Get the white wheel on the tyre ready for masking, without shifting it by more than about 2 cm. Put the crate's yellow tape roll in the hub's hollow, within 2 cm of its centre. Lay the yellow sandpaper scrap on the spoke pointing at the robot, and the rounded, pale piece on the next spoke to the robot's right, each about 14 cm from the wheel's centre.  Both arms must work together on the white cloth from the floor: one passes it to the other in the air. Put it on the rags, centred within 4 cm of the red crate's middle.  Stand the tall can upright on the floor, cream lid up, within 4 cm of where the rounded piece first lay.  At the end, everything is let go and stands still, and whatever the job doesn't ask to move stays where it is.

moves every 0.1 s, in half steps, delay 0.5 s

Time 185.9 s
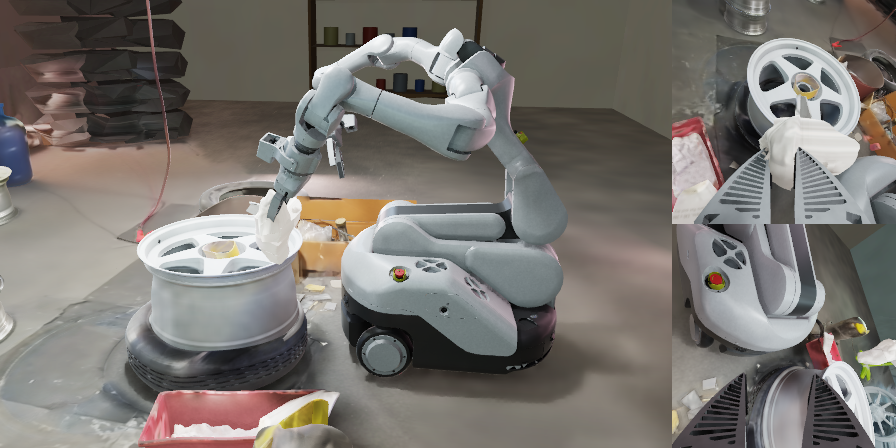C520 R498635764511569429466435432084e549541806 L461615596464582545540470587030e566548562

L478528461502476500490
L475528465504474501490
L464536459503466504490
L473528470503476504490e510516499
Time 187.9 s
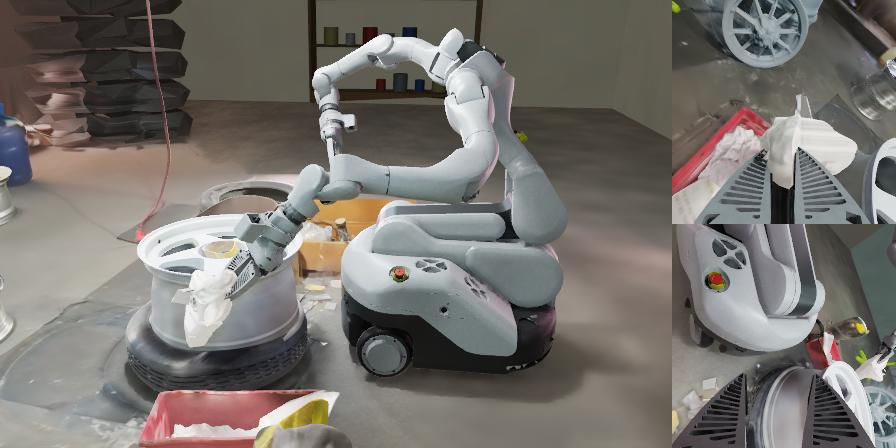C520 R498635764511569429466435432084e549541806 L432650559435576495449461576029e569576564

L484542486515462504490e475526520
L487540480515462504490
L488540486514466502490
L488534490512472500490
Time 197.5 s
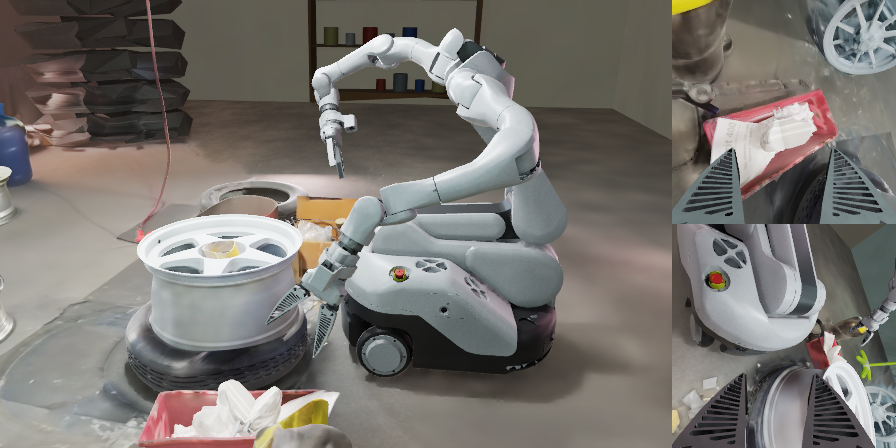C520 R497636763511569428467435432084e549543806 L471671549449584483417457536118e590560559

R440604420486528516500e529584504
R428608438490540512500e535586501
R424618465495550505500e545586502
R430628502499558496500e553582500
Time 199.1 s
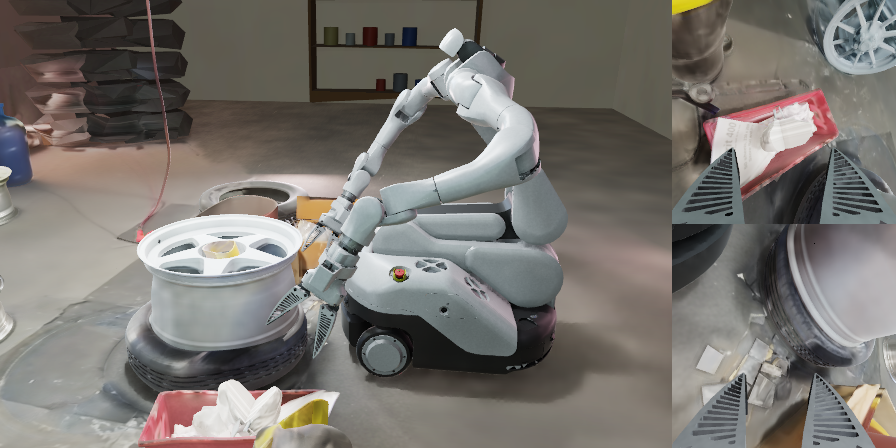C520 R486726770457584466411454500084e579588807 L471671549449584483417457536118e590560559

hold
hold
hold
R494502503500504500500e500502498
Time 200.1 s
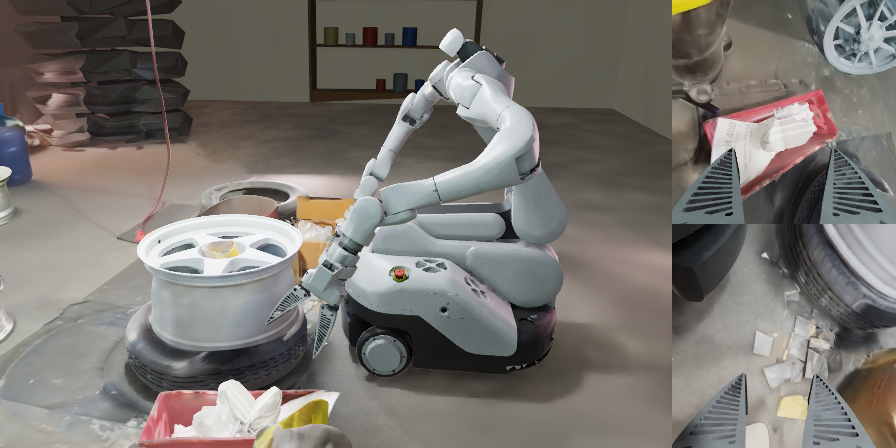C520 R494732776462588472408464513084e582592806 L471671549449584483417457536118e590560559

R508556568480574489500e512554456
R542570567476576485500e517552453
R572580560473576482500e521548452
R592582547473572480500e524544456
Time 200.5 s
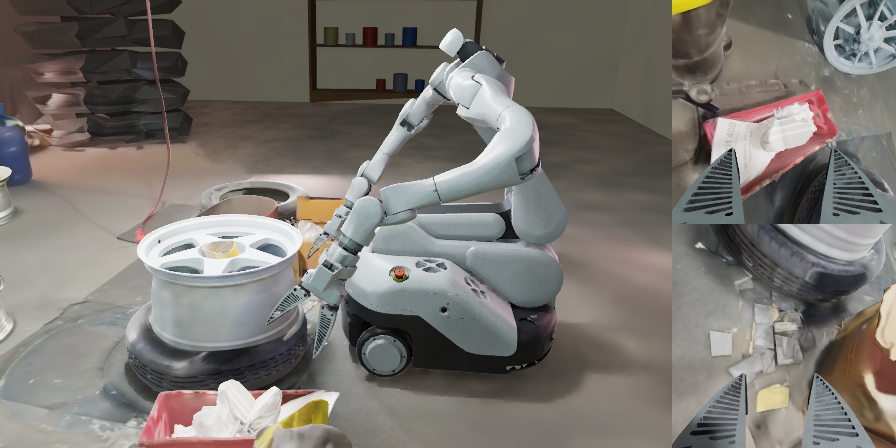C520 R479734786451585481420465548084e581599801 L471671549449584483417457536118e590560559

R606578531475564479500e524536460
R604570519477554483500e526528468
R590556509482542487500e521522475
R559536503490524489500e514514484
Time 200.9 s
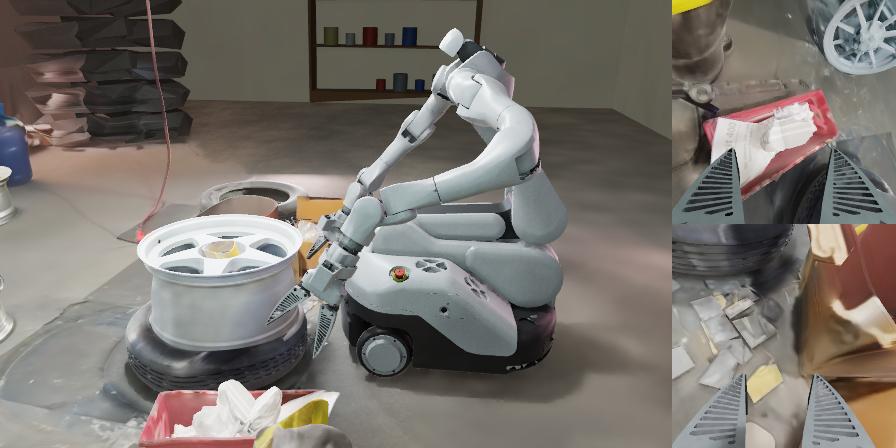C520 R483745800452587494462485591084e584609792 L471671549449584483417457536118e590560559

R530518500497508494500e505506493
R510506499
R502502502
hold
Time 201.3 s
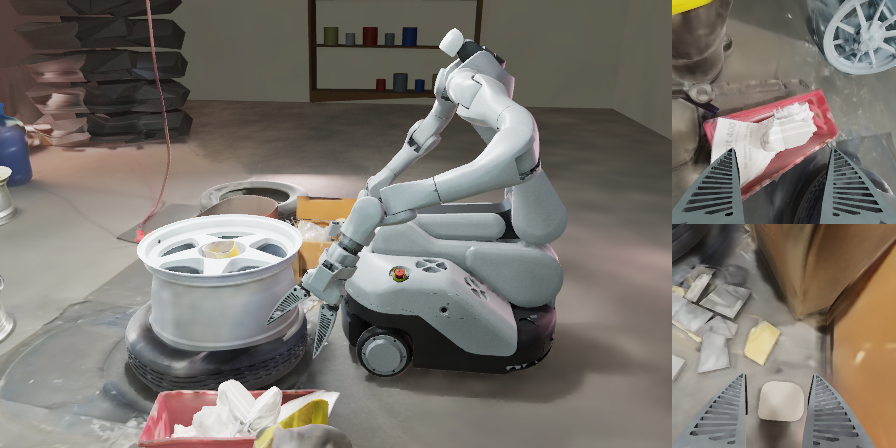C520 R498755803458591497494501600084e587614786 L471671549449584483417457536118e590560559

hold
R501504504500504500496
R501510508500506500500
R499512508500506500491
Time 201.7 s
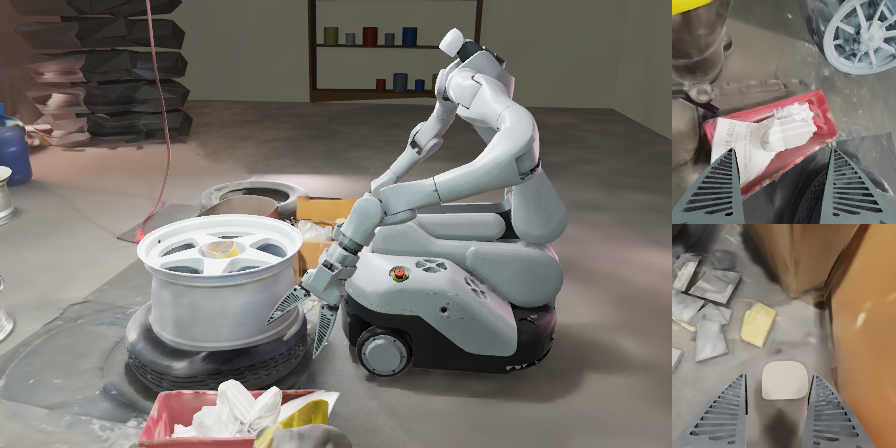C520 R501758803461592497498503600084e588615784 L471671549449584483417457536118e590560559

R493508507500506502494
R492508503
R492510503500504502500
R492510501
R493510497
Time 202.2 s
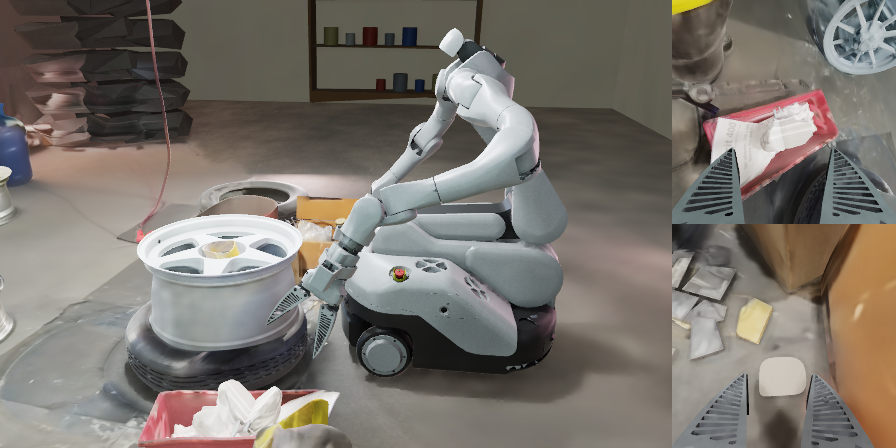C520 R503760804461592498501502600077e587616783 L471671549449584483417457536118e590560559

R496506499
R496502499
R496500501
R496500499
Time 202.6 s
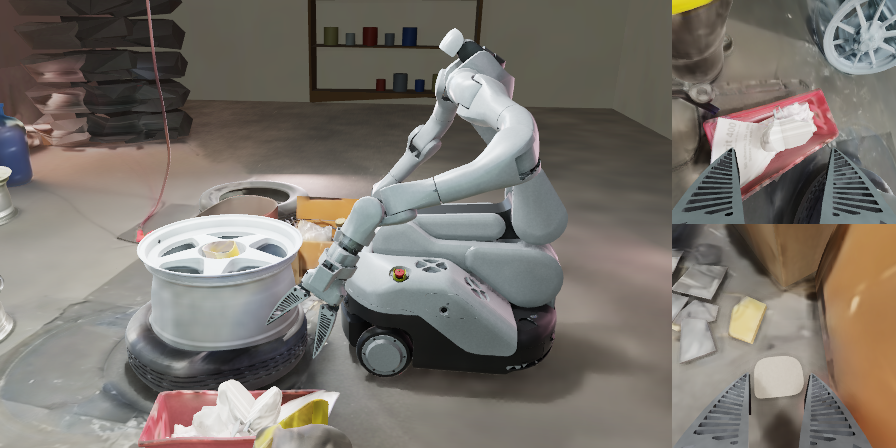C520 R502762805461592499504502600074e585618780 L471671549449584483417457536118e590560559

R496502499
R496502499
hold
R498502500
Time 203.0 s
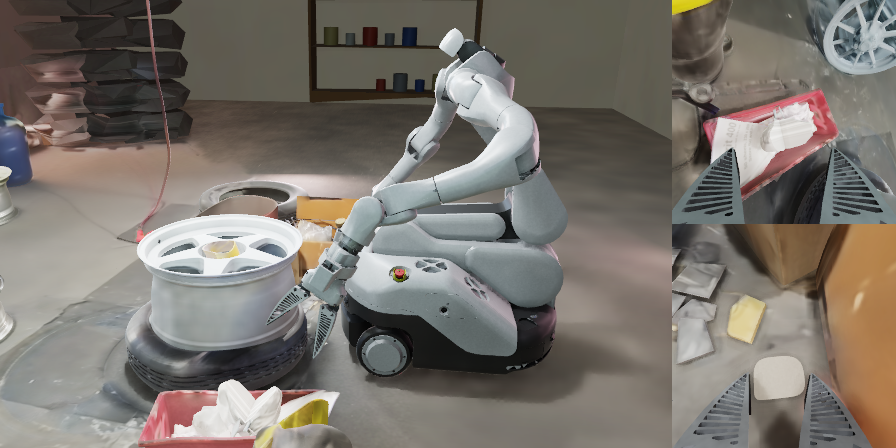C520 R502763805461592499504503600074e584618778 L471671549449584483417457536118e590560559

R498502500500498500495
R498500500500498500495
R498498500500500500490
R500500500500500500490
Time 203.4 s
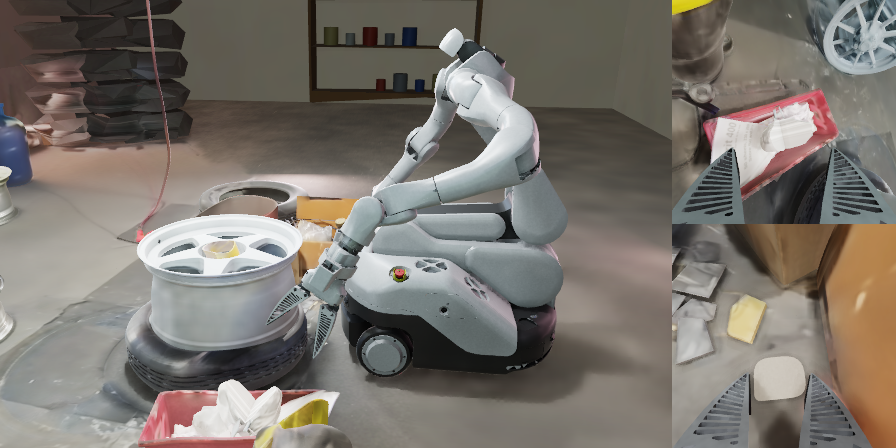C520 R502763805460592499504502600074e583619778 L471671549449584483417457536118e590560559

R502502502500500500490
R502502502500500500490
R500500500500500500490
R500500500500500500505
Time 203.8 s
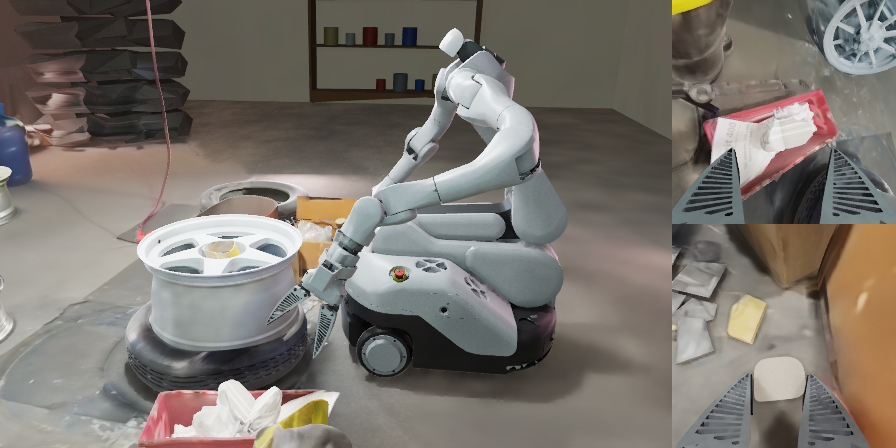C520 R501763805460592499503503600068e583619777 L471671549449584483417457536118e590560559

hold
R504466499
R506460499
R523442505
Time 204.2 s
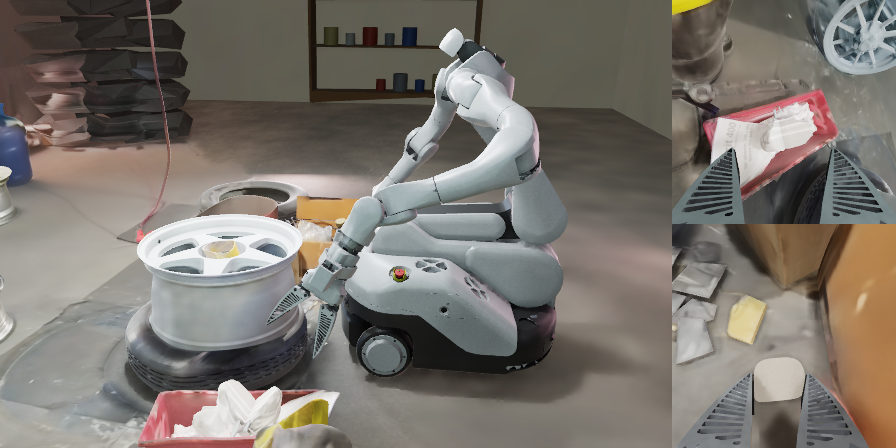C520 R502763805460592499503503600065e583618778 L471671549449584483417457536118e590560559

R521460503
R517484506
R512502502
R504502499
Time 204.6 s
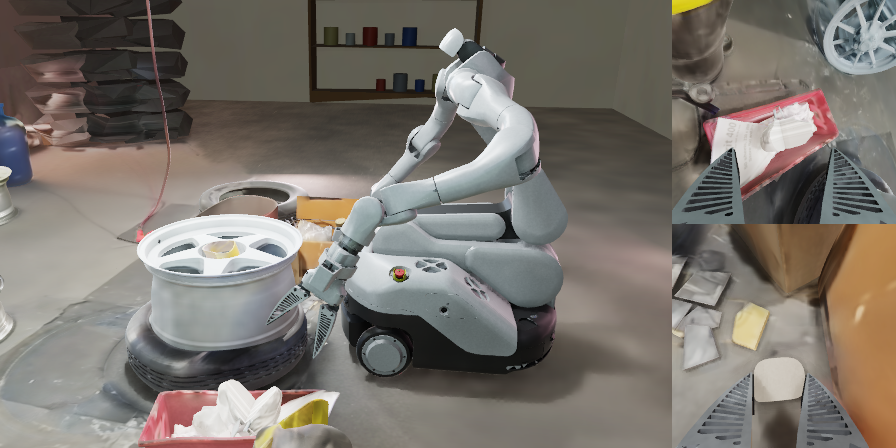C520 R500758804459591499503502600065e587616782 L471671549449584483417457536118e590560559

hold
hold
hold
hold
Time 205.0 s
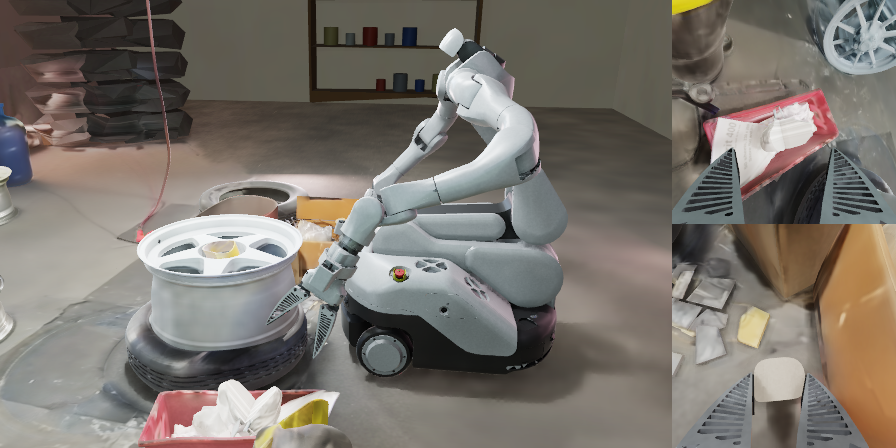C520 R503753805460592499503502600065e594612790 L471671549449584483417457536118e590560559

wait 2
R507454491
R511410480
R519394477
R525398476
R511404468500494500500
R502408461501492504500
R485414452501492508500
R471420444499490510500
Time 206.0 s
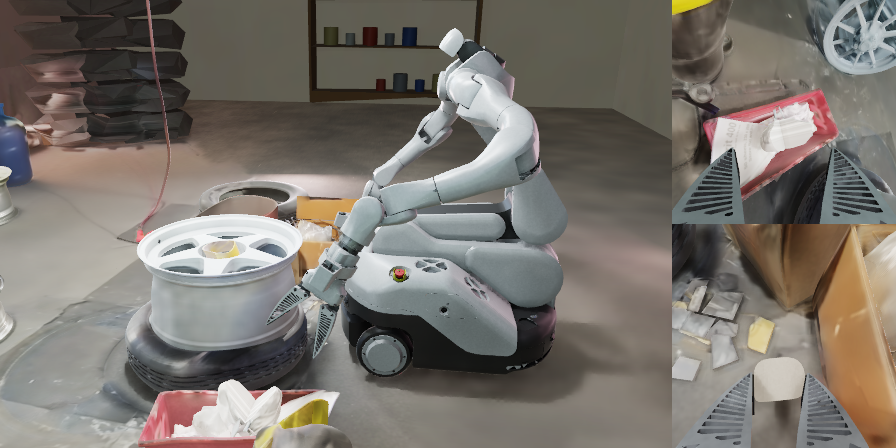C520 R503739801459591499505503600065e599605797 L471671549449584483417457536118e590560559

R458422433498490514500
R450424433498488516500e508496501
R447426427498488516500e505506495
R462438423498488512500
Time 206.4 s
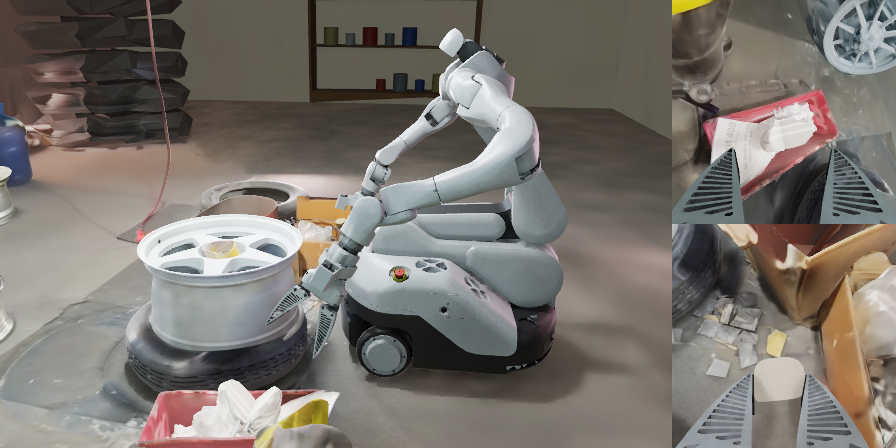C520 R502719793457590498501503600065e604594805 L471671549449584483417457536118e590560559

R454432424496488515500
R445424429498488516500
R441420430498488516500e492524487
R439418428498488516500e489532481
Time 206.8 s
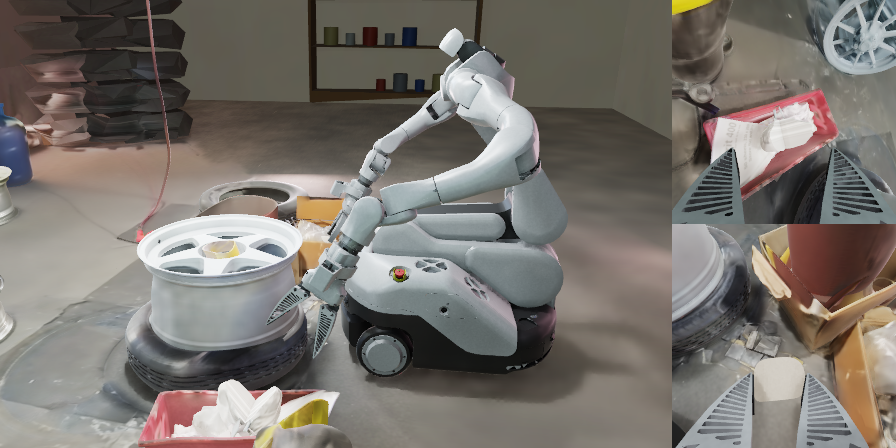C520 R492704780448585493493504600065e605590808 L471671549449584483417457536118e590560559

R452430422498490514500
R447426425498488516500
R441420426497488519500
R441420426496488517500
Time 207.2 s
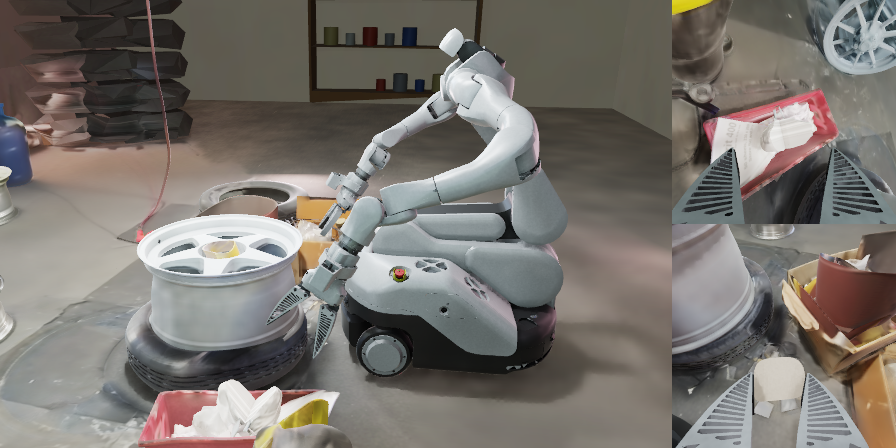C520 R480687764439578487484504599065e603593806 L471671549449584483417457536118e590560559

R441422426498486514500
R439420426498486514500
R436418424498486514500
R436420424498484514500
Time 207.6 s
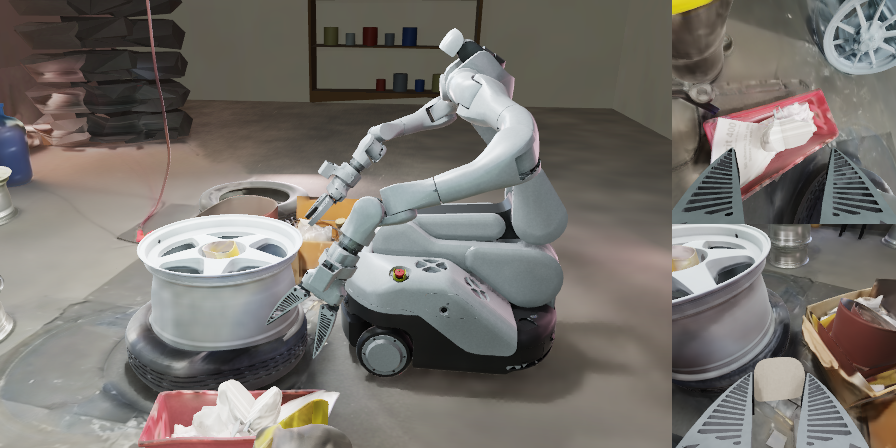C520 R470673750433571481476504597065e598598803 L471671549449584483417457536118e590560559

R434420425498482512500
R433422427497482508500
R431422427499482508500
R430422425499480508500
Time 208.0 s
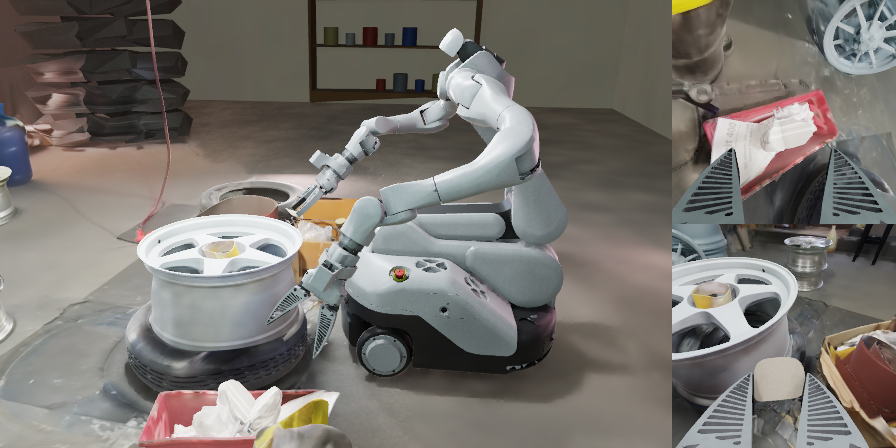C520 R461661737430566474468504595065e590602800 L471671549449584483417457536118e590560559

R430420425499480508500
R431420427497482508500
R455446456499490506500
R480474487
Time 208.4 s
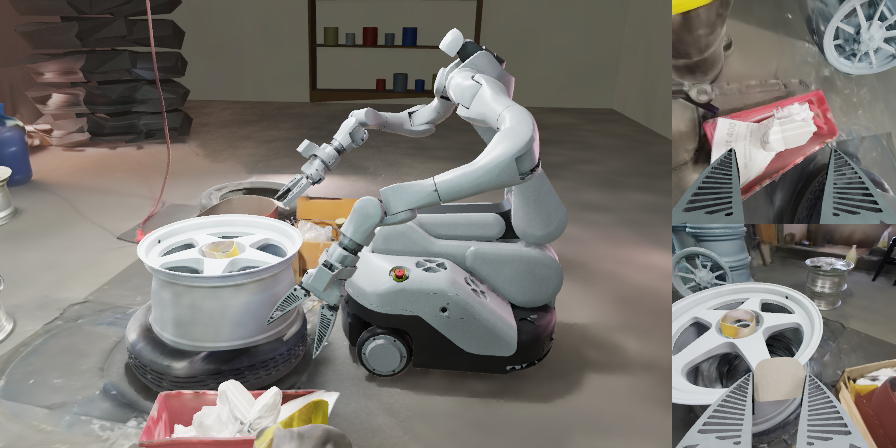C520 R448647720431562463455503589065e573604794 L471671549449584483417457536118e590560559

R496496499
hold
hold
hold
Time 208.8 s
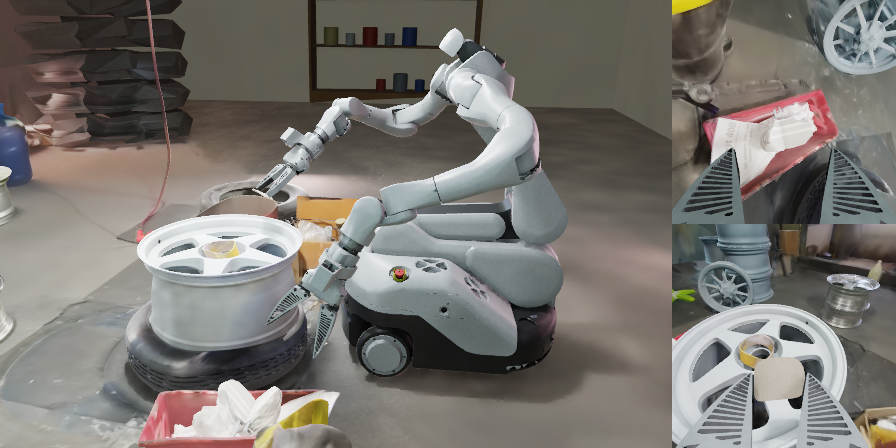C520 R438635710432559455446503584065e561602789 L471671549449584483417457536118e590560559

hold
hold
hold
R497508496500500498500e493498497
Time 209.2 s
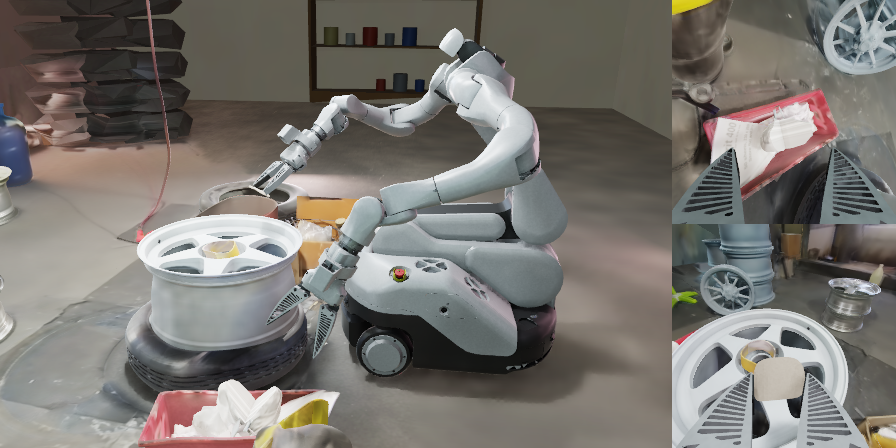C520 R438635709432559455446502584065e559602788 L471671549449584483417457536118e590560559

R488532490499500490500e478498485
R479556481499500482500e455494468
R477574469502500473500e435486455
R480580462506500469500e423476445
R481574466510500470500e421468441
R484564472512500474500e426462440
R487548484513500480500e436460447
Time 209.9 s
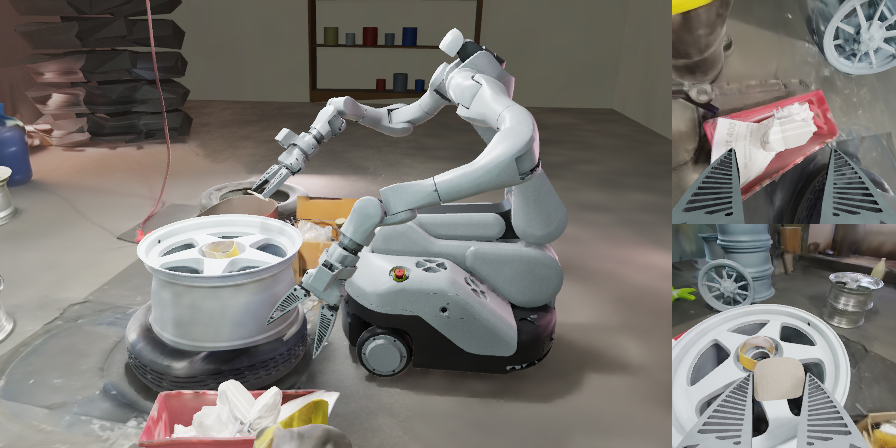C520 R436643708436563456447505585065e554601785 L471671549449584483417457536118e590560559

R489530494512500486500e451464457
R492512497509500491500e468474472
R495500497e484486486
R499494496
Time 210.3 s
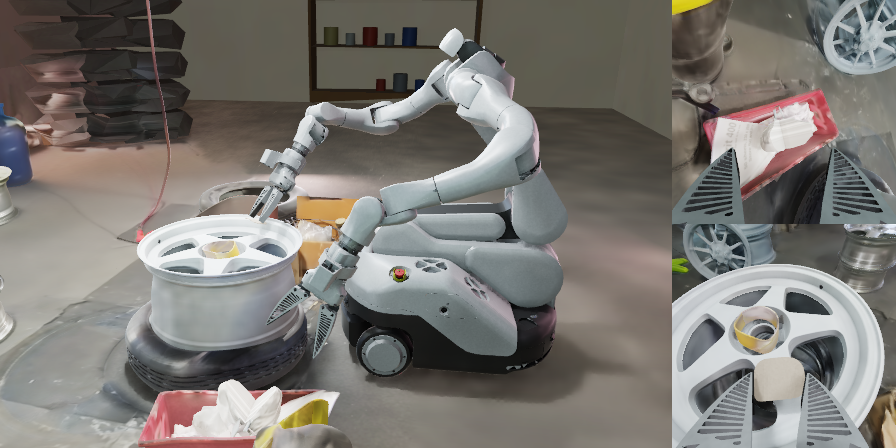C520 R435662703453579461449511585065e541596775 L471671549449584483417457536118e590560559

R501498496
R501498496
R501498496
R502498498
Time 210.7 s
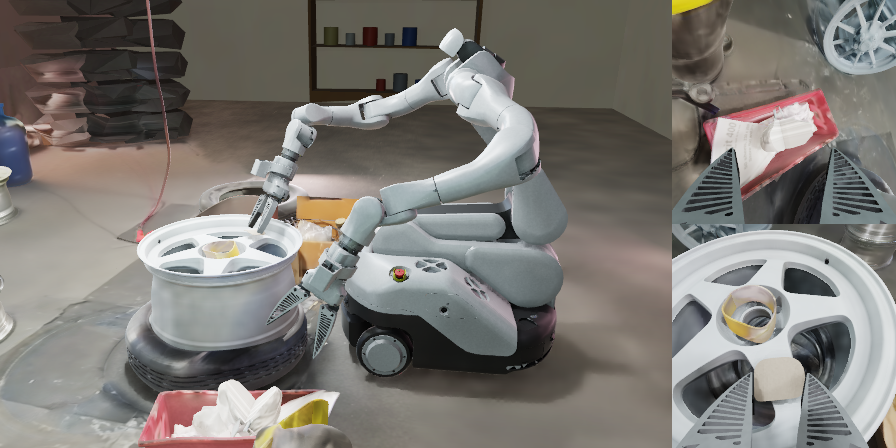C520 R433666702459585467449509586065e534591769 L471671549449584483417457536118e590560559

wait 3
R500508498
R500518498
R498522502
R500522500
R500516500
R500514500e499494510
R498510500500500500515e499492510
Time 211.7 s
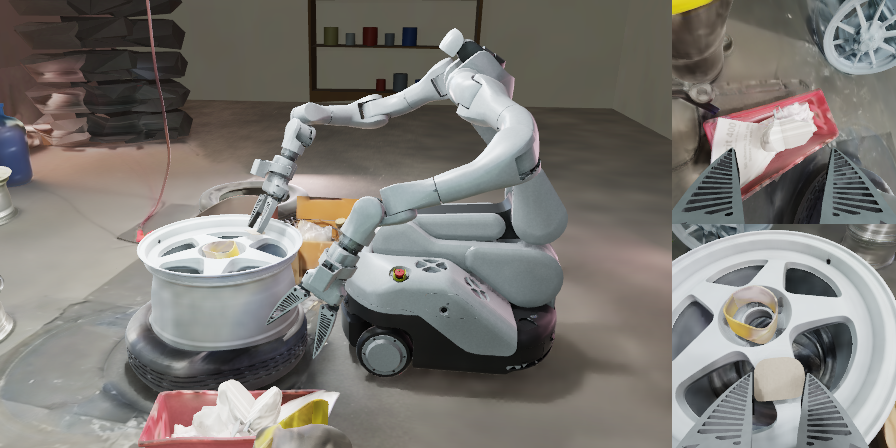C520 R434667702459585466449509586065e534591768 L471671549449584483417457536118e590560559

R489496506500502502515
R495498505500502502511
hold
hold
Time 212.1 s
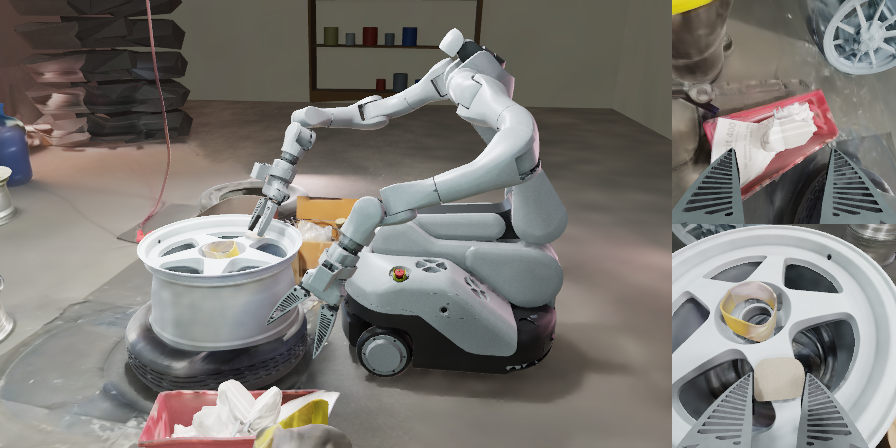C520 R435671701460585466449510585065e534592768 L471671549449584483417457536118e590560559

hold
hold
R505460505
R510420513499502504500
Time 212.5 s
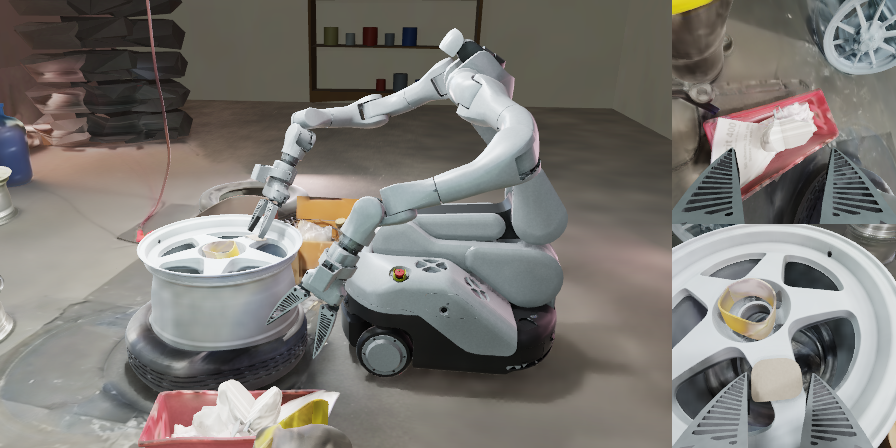C520 R434670702459585467449509586079e534591769 L471671549449584483417457536118e590560559

R528418542500508512500
R548436568500512516500
R566458579500514516500e586514603
R562456580498516516500e594502601
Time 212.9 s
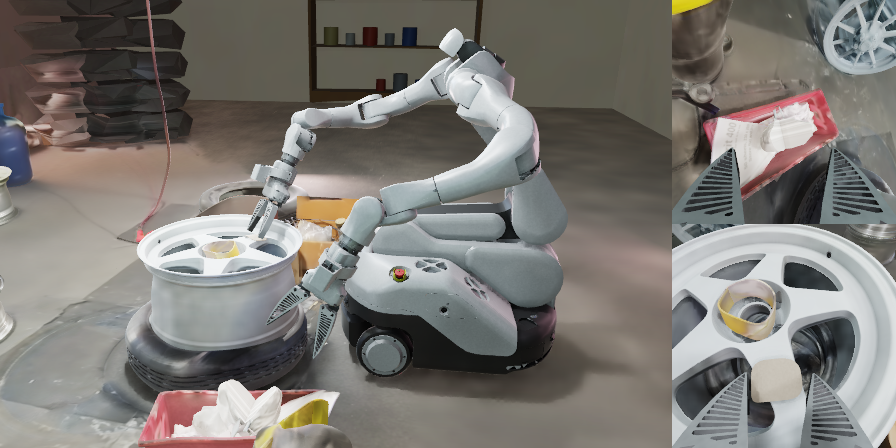C520 R434664702458584466450510586079e536591773 L471671549449584483417457536118e590560559

R557450585499516518505
R559448582499516518505
R564454578496516517505
R564454578496516517500
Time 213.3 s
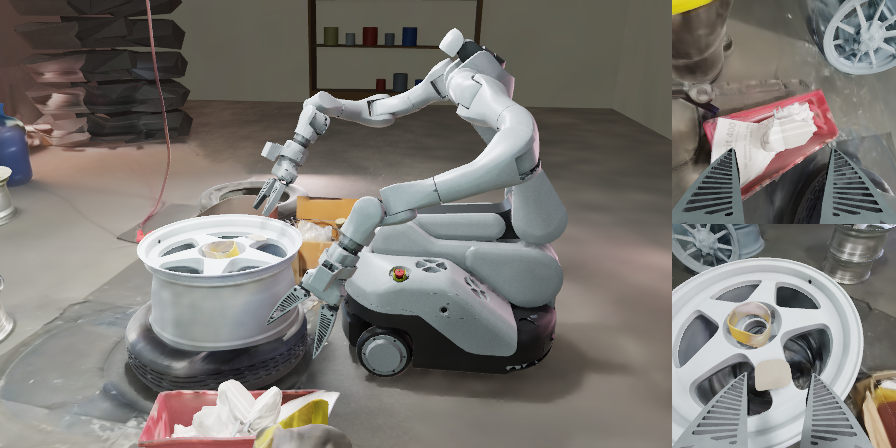C520 R442649713445578469457506590079e547592786 L471671549449584483417457536118e590560559

R543482548499510508500
R523508519
R507506503
hold
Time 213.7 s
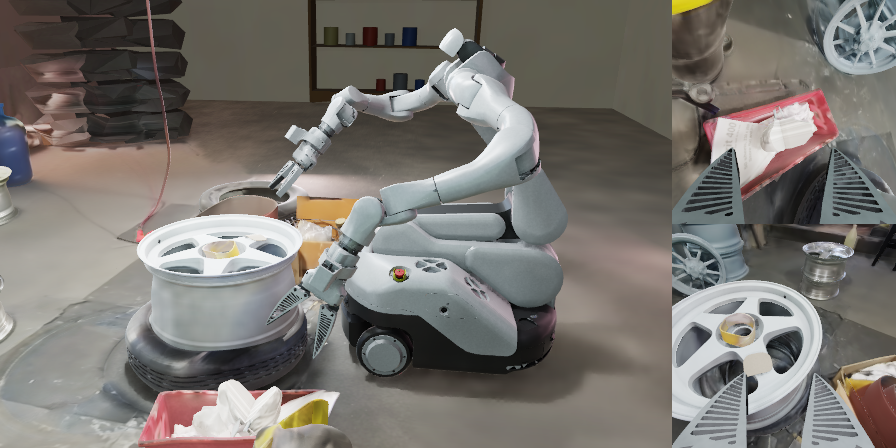C520 R451637726433569473465503594083e562590800 L471671549449584483417457536118e590560559

hold
hold
R494504501e499506496
R479518507496506501500e503520490
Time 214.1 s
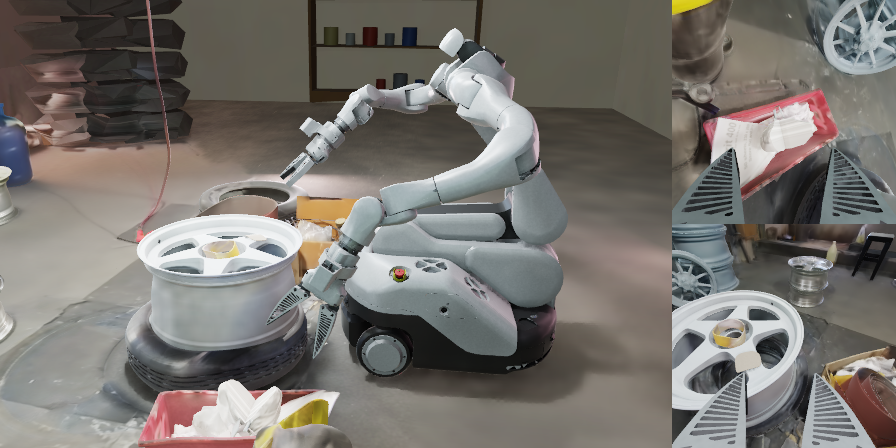C520 R456635732429566476470502595084e573587807 L471671549449584483417457536118e590560559

R460538518490514503500e509540478
R448562530484520504500e520558469
R450594544484524502500e530572459
R460626558484528500500e541580449
R480654572486532500500e556582441
R512680583490532497500e571580433
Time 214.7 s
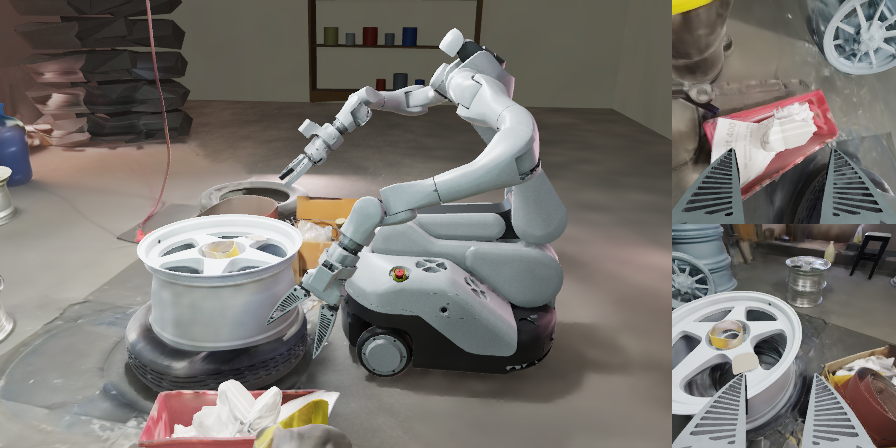C520 R450639735426563478476506597084e575593804 L471671549449584483417457536118e590560559

R547700586495530493500e580574428
R583712583498528488500e586564427
R610706573502522488500e589550428
R626688560504518487500e585536435
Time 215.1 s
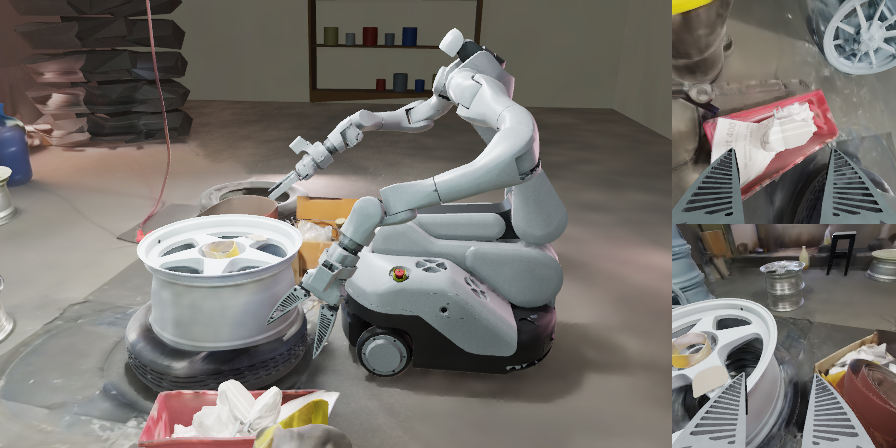C520 R441658747421559486493513599084e582604796 L471671549449584483417457536118e590560559

R630662544504514485500e575524445
R609622528504508487500e558514457
R573574514503504492500e536508472
R533532503e516504487
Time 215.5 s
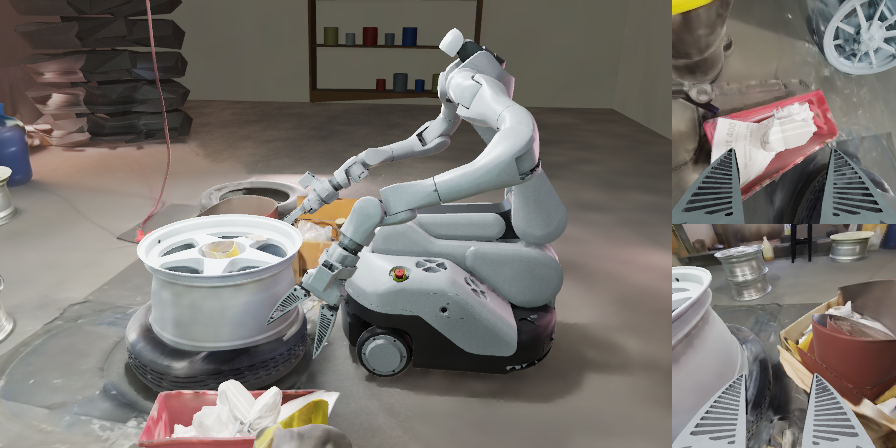C520 R452695766422562501512513598084e597616783 L471671549449584483417457536118e590560559

R508508501
hold
hold
hold
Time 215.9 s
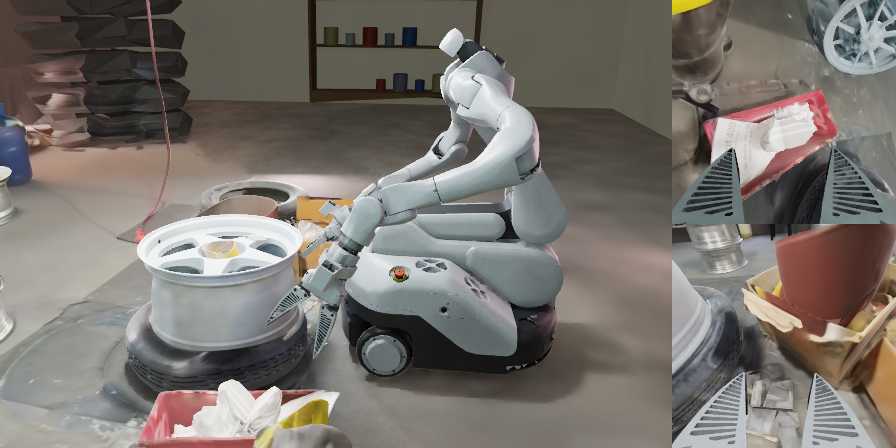C520 R472720772427568509520509598084e608621774 L471671549449584483417457536118e590560559

hold
R499508504e495502497
R497524519504500497500e485506492
R493546537505502493500e468510487
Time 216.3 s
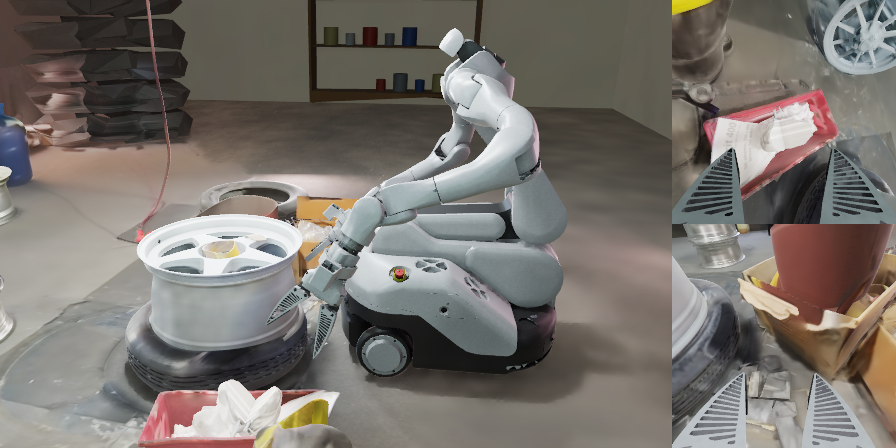C520 R473721773427568509520509598084e609621773 L471671549449584483417457536118e590560559

R493566548504502487500e453514481
R499580549504502483500e440514477
R503586550501502482500e433512473
R510588543499502480500e429510472
R519584532497502478500e427506472
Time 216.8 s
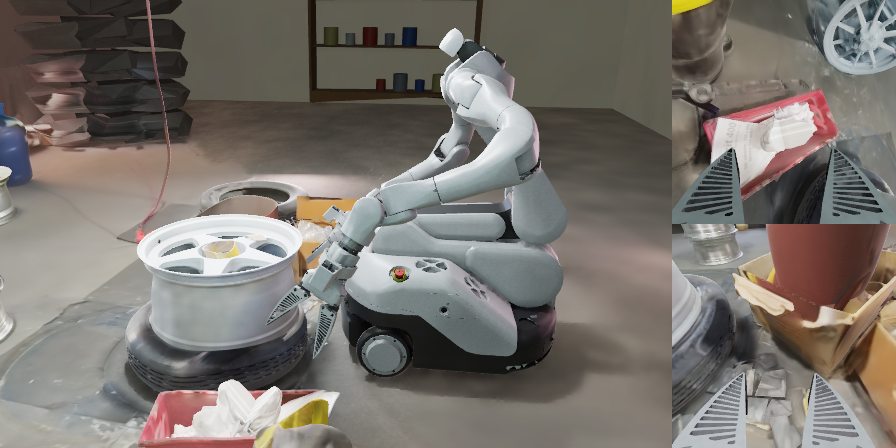C520 R473726777429569511521507598084e606622771 L471671549449584483417457536118e590560559

R521572519495502481500e431502474
R522558509495502482500e440498478
R518544501496502486500e453498483
R510524497497500490500e468498489
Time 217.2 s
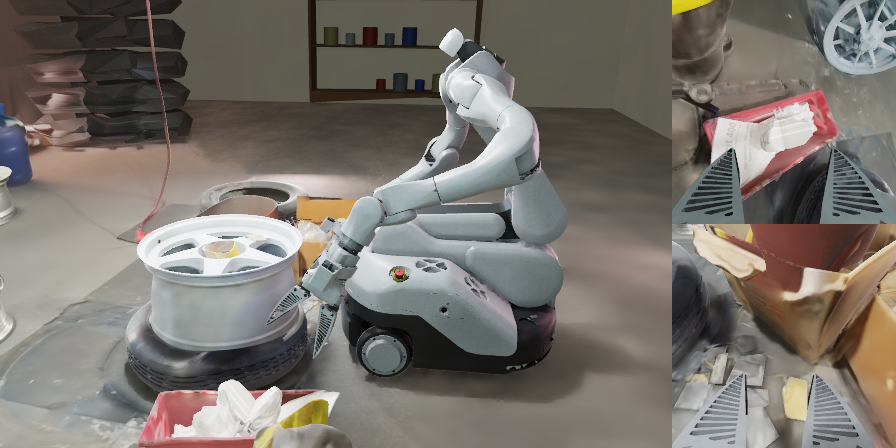C520 R477746788440579512523502597084e594624766 L471671549449584483417457536118e590560559

R501510496e485498494
hold
hold
R497498496
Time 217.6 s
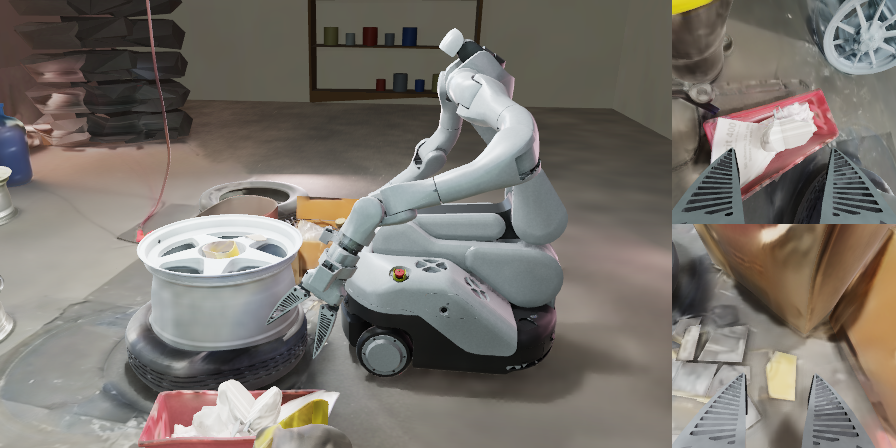C520 R482757790449585511524502597084e585625763 L471671549449584483417457536118e590560559

R499498496
R499500496
hold
hold
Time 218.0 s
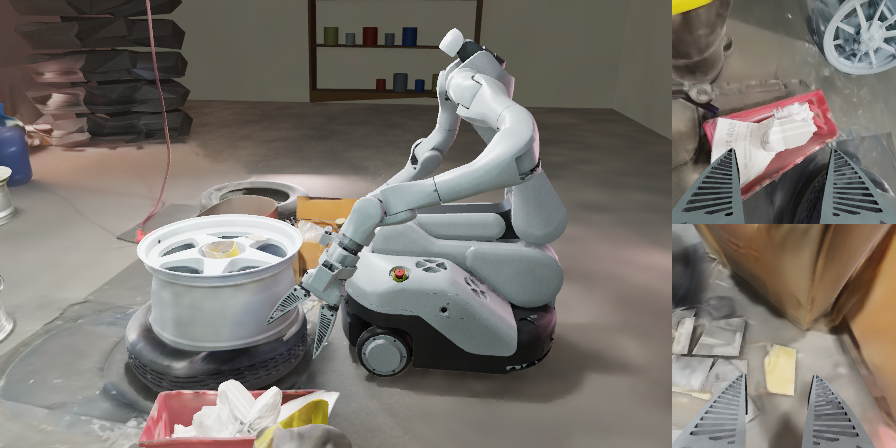C520 R482758790451586510524503597084e582624762 L471671549449584483417457536118e590560559

hold
hold
R500504502500500500495
R498508502500500500495
